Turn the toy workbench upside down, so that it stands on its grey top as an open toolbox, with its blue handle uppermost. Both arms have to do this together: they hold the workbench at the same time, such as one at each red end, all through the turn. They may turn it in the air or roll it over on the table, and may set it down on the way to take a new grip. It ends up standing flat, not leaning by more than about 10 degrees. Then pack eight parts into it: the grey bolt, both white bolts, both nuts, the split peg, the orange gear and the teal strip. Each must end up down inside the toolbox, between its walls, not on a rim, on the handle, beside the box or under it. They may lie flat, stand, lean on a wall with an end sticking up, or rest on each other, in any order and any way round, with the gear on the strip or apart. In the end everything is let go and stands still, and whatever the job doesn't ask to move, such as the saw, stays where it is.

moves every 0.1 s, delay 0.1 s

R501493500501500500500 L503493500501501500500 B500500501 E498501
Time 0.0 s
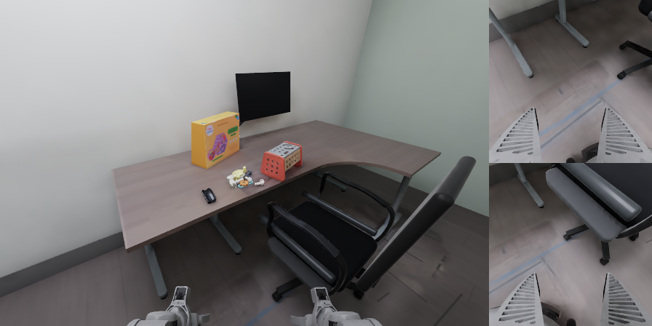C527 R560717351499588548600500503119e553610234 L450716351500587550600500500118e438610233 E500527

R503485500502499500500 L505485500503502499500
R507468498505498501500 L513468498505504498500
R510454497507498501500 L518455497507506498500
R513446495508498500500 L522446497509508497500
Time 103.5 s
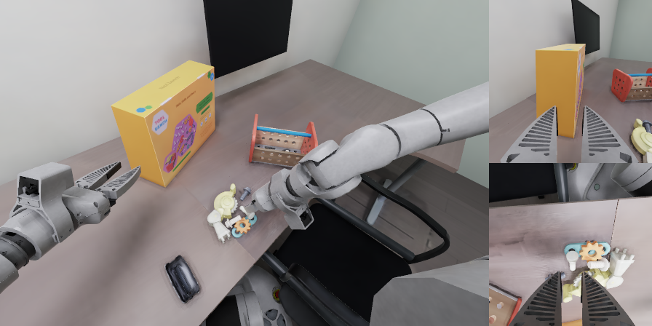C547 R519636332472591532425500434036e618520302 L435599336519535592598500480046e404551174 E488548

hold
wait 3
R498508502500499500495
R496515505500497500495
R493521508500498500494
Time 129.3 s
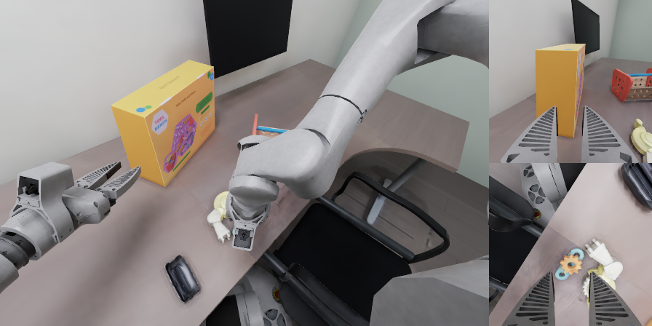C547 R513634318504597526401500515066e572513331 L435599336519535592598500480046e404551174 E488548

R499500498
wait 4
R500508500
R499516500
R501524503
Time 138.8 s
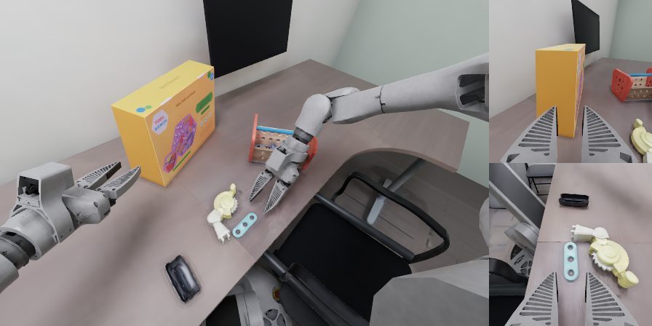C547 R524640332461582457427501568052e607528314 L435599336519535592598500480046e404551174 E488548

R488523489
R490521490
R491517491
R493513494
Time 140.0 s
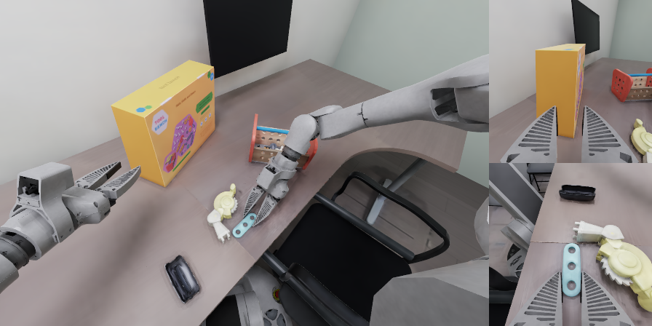C547 R519650326462582457426501567033e604533316 L435599336519535592598500480046e404551174 E488548

R499500500500500500490
R499500500500500500495
R499500500500500500495
R499500500500500500495
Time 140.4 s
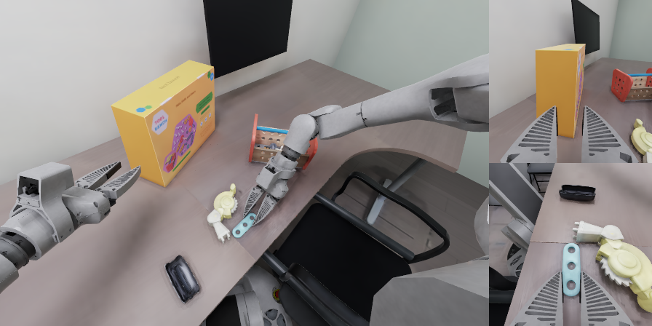C547 R519650326462582457426501567031e604533316 L435599336519535592598500480046e404551174 E488548

R500500500500500500505
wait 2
R501492501
R502484502
R503474505
R504469506
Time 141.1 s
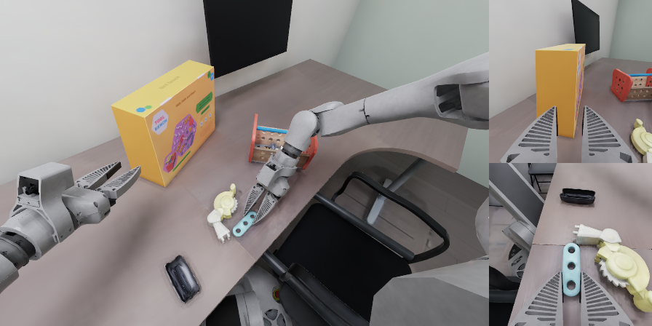C547 R519644327462582457425501567031e606530315 L435599336519535592598500480046e404551174 E488548

R506464512500507500500
R508461517500514500500
R509471524501525499500
R508483529501533499500
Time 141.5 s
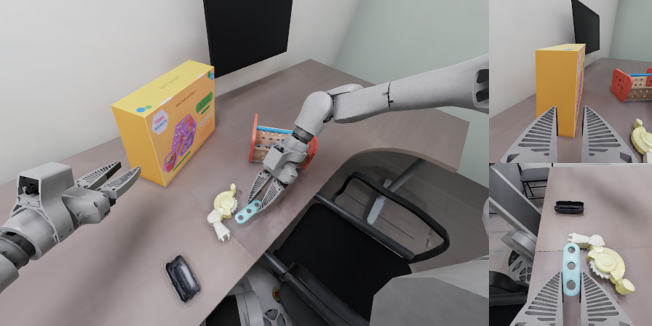C547 R521633331457582462436501577031e611525309 L435599336519535592598500480046e404551174 E488548

R508488531500535500500e529505457
R509488531500535500500e524509458
R509489530500536499500
R509489529500536499500
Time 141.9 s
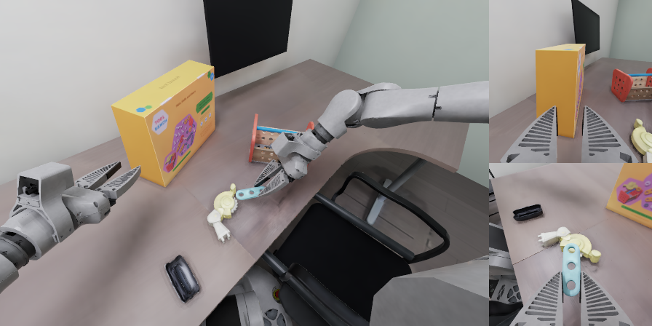C547 R524628343445583487480502598031e622526294 L435599336519535592598500480046e404551174 E488548

R509489529500535500500
R510490527500534500500
R510491526500532499500
R507483533502530499500
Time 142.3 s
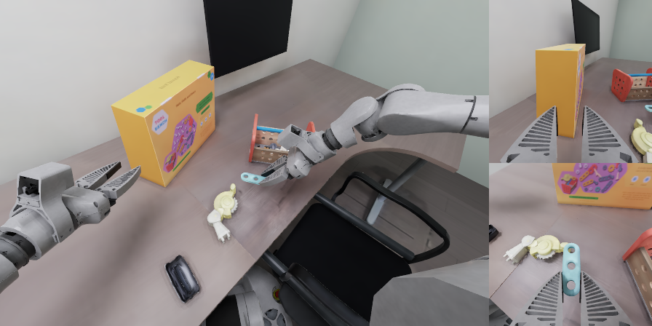C547 R529626355448584517536504593031e626528283 L435599336519535592598500480046e404551174 E488548

R507485529502528499500
R508492522500527498500
R508493522500527498500
R507492523501526499500
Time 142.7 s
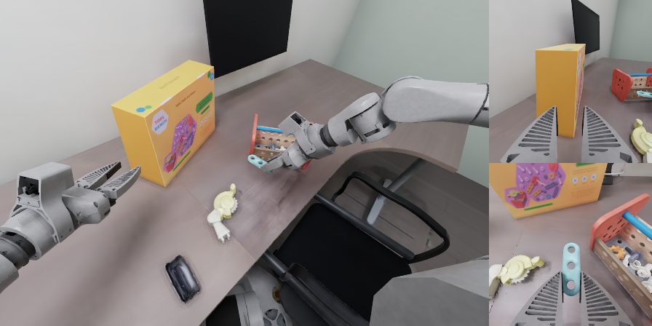C547 R531621365459584535567502574031e626525284 L435599336519535592598500480046e404551174 E488548

R507493522500528499500
R508493524500531499500
R508496533498524499500
R507499539496517499500e478474539
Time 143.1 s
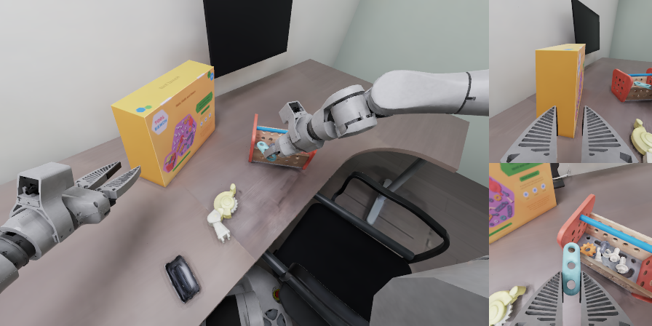C547 R535617376478585548593503537031e621518295 L435599336519535592598500480046e404551174 E488548

R510502551495509499500e474477538
R509502557494502500500
R511515546503504498500
R511526536513508497500
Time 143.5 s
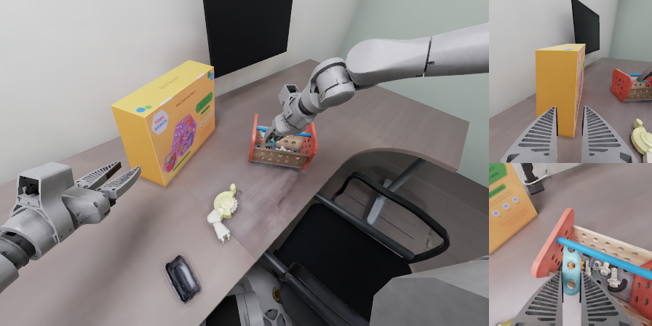C547 R537618395483587546596504529031e613513307 L435599336519535592598500480046e404551174 E488548

R505535517507503499500
R502539506499497500500
R502530504494493500500e491511509
R501524500490491500500e489506511
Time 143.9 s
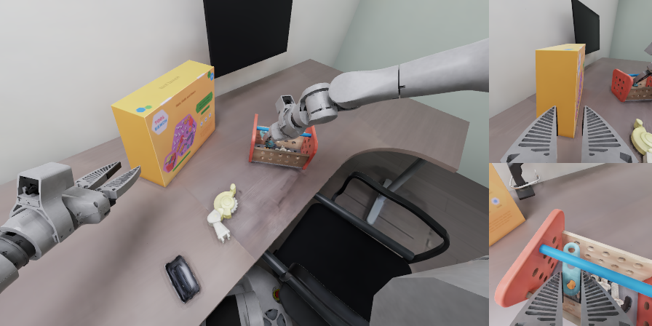C547 R538629403483584552596501529031e610518311 L435599336519535592598500480046e404551174 E488548

R502512500493495500514
R503504501498499499514
R501500501500500500509
hold
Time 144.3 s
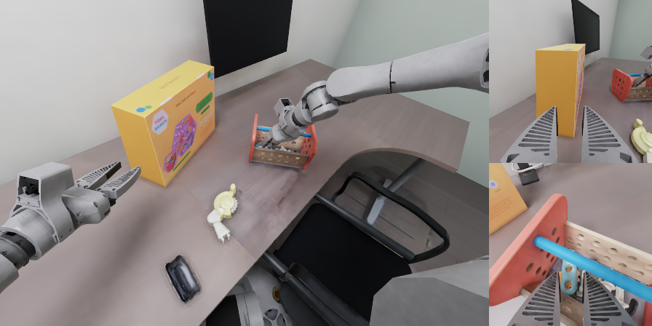C547 R538634403480588544594504535043e608519313 L435599336519535592598500480046e404551174 E488548

hold
R502500501
hold
hold
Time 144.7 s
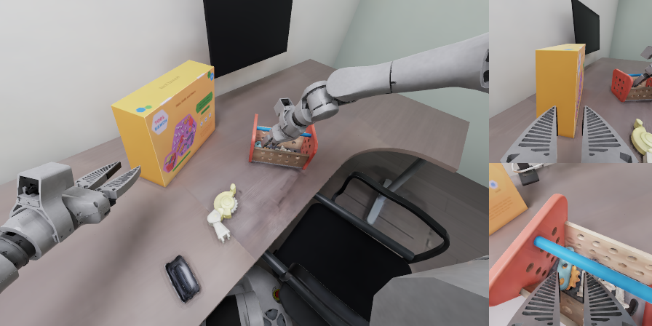C547 R538634403480588544594504535043e609519313 L435599336519535592598500480046e404551174 E488548

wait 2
R502494501504504499500
R503488501509508499500
R500475494506507500500
R500465488501505500500
R495464475496500501500
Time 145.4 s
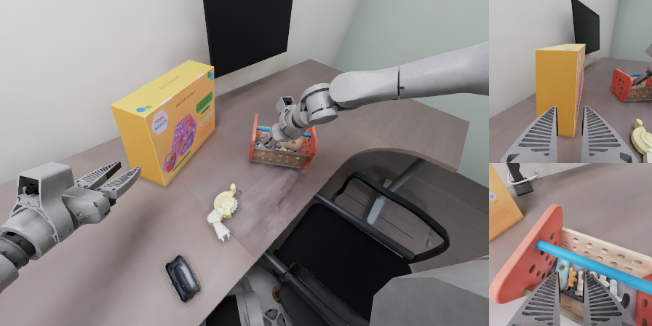C547 R540626401486585551597500526043e612518309 L435599336519535592598500480046e404551174 E488548

R490469462492495502500
R491478451498497501500e520505474
R492486443505499499500e525519464
R494475454505500501521
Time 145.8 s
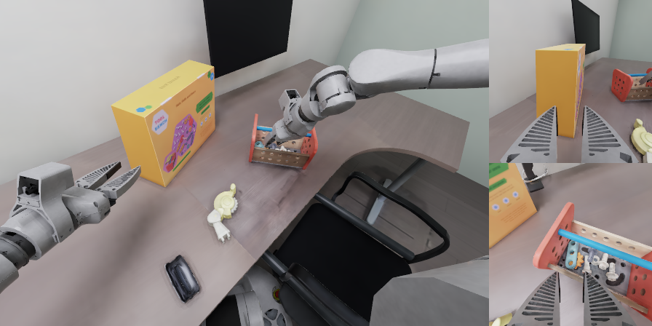C547 R537618385484586548595501530043e617516302 L435599336519535592598500480046e404551174 E488548

R498460469502501501521
R501462485502501501518
R499472494501500501509
R500486498500500500505e501489497
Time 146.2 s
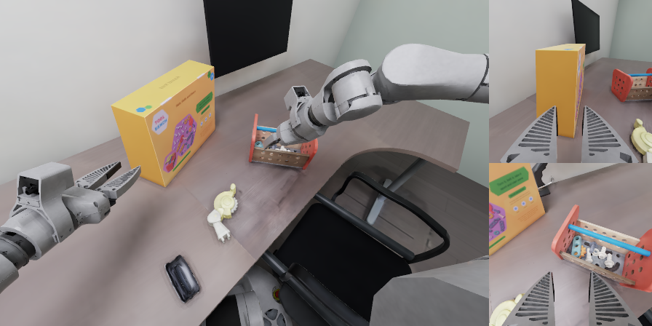C547 R537606373484585550596501529067e623520292 L435599336519535592598500480046e404551174 E488548

R500494500e500490499
R498493503
R499497501
hold
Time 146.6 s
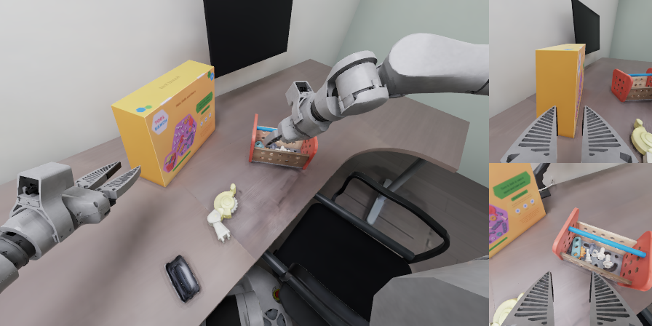C547 R537603373484585551596500529070e623518292 L435599336519535592598500480046e404551174 E488548

hold
hold
hold
hold
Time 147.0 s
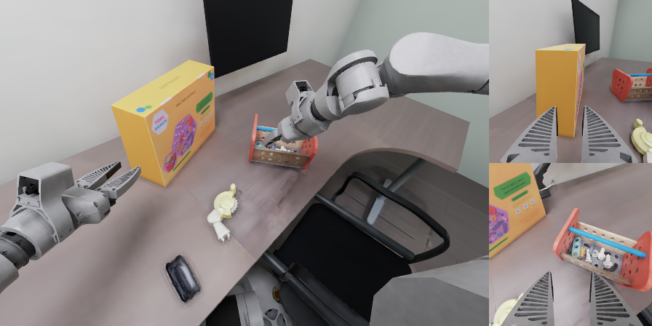C547 R537603373484585551596500529070e623517292 L435599336519535592598500480046e404551174 E488548

hold
hold
hold
hold
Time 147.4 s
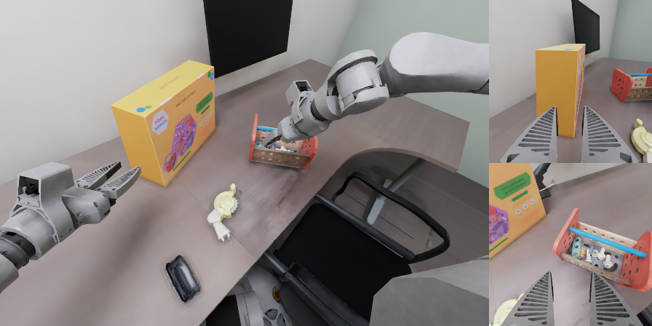C547 R537603373484585551596500529070e623517292 L435599336519535592598500480046e404551174 E488548

hold
hold
hold
hold
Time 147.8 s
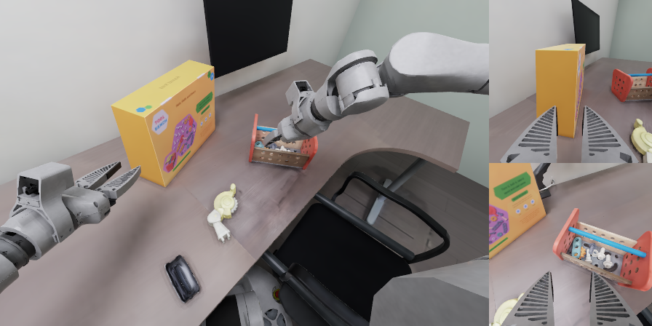C547 R537603373484585551596500529070e623517292 L435599336519535592598500480046e404551174 E488548

done
